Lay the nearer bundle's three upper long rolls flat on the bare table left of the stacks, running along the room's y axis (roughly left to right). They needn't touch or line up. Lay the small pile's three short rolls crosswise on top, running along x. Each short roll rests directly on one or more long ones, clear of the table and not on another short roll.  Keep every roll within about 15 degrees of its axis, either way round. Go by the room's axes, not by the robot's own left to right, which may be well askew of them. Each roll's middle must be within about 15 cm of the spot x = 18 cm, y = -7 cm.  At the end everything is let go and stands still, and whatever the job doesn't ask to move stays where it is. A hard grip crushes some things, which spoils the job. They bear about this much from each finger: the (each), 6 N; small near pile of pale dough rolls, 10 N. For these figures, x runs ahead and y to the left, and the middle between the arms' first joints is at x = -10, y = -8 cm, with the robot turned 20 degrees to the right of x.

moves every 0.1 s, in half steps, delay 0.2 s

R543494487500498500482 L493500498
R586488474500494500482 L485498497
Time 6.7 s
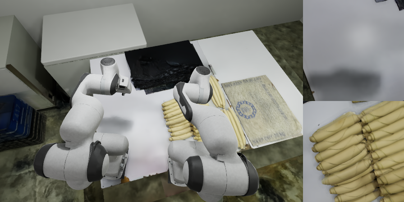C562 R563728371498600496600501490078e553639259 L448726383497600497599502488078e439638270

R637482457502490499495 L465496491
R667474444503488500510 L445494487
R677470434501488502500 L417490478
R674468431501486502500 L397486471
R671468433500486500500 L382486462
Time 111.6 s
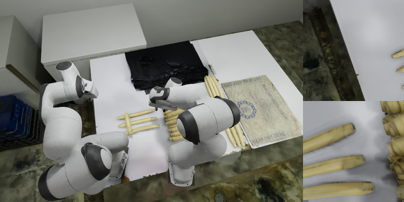C562 R526766372470593477595527486046e552633304 L402721371497600497599502488078e442642263

R687490529501530502500
R690492520501534502500
R691492514501536502500
R692494496501540502500
R691496478500544503500
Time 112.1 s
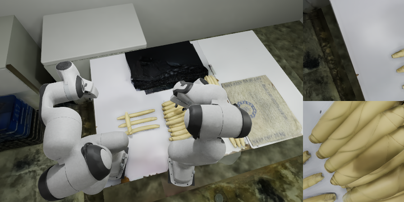C562 R561765375462592487588531465046e559633302 L402721371497600497599502488078e442642263

R682502450500548503500
R675506425500550503500
R653510394500552503500
R635512367501554502500
R607514344502554503500
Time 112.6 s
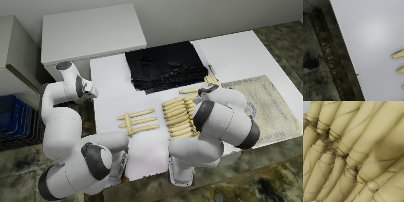C562 R593765366456590503571536439046e564633298 L402721371497600497599502488078e442642263

R586510330504554502500
R574508324506554501500
R567506322506554498500
R564514324508554497500
R563524327506554495500
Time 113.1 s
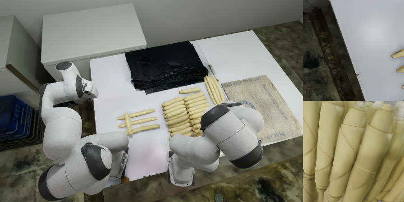C562 R610768335455587521542541419046e566633288 L402721371497600497599502488078e442642263

R543554370505544494500
R524580408501534494500
R507588457494520495500
R498594478484506499500
R500584487477498500500
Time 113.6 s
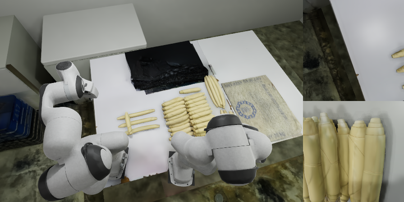C562 R615775315467583546516552416046e568634284 L402721371497600497599502488078e442642263

R504574492477494500500
R516552488480494498500
R526534488485494497500
R532522485486496495500
R532514485488498494500
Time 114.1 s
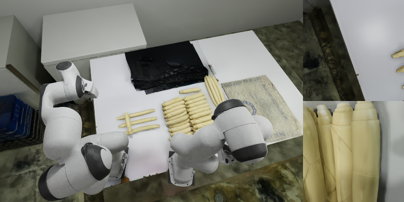C562 R611784315465584541516549414046e577635296 L402721371497600497599502488078e442642263

R529512488489498496500
R527512489489498496500
R524512489490498497500
R515510491492498499500
R508508491493498501500
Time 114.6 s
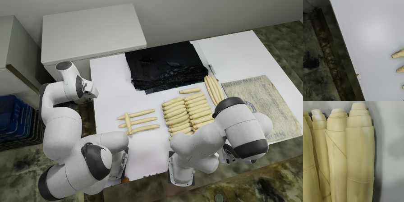C562 R614785315466586539517547413046e579636299 L402721371497600497599502488078e442642263

R504504495
hold
hold
R498496501
R497494502
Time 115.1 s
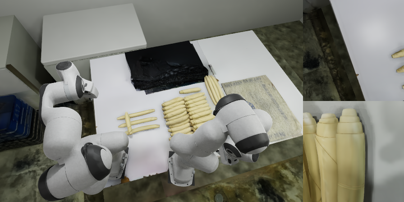C562 R615786313466587535519543412046e581637302 L402721371497600497599502488078e442642263

R497494502
R496494505
R496494505
R496494505
R496494505
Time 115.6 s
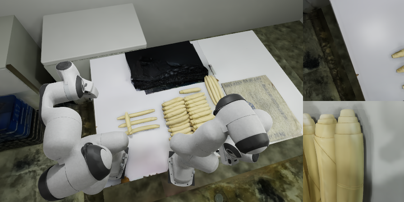C562 R615786313466587535518543412046e581637302 L402721371497600497599502488078e442642263

R495508506
R492520509
R487534513
R483546513
R479554506
